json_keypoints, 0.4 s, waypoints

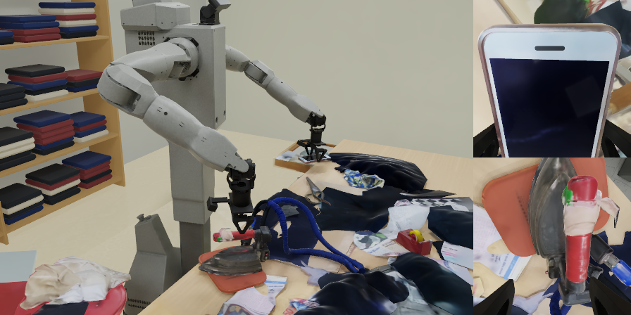R 376 -590 199, -7 19 -98, -38 90 20, 65. L 519 458 67, -3 -2 -100, -61 79 0, 83. Base. Camera 682 -1800 881, -24 91 -34, 97 25 0
{"right": {"points": [385.2, -612.3, 316.8, 392.2, -627.8, 190.7, 360.2, -551.5, 207.9]}, "left": {"points": [522.6, 460.8, 187.3, 487.8, 499.0, 67.5, 550.7, 417.8, 67.3]}, "base": [0.0, 0.0, 0.000]}

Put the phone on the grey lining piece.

{"right": {"points": [385.4, -612.0, 316.8, 392.5, -627.9, 190.7, 360.2, -550.9, 208.0]}, "left": {"points": [521.2, 460.8, 186.6, 491.9, 491.3, 66.7, 543.3, 425.1, 66.6]}}
